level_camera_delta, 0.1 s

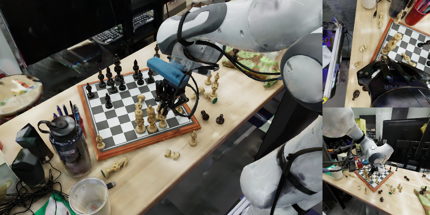R 8 700 620, -34 88 -34, -70 0 71, 15. Camera 798, 0 74 67, 100 0 0

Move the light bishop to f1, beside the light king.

R500504502503501501486
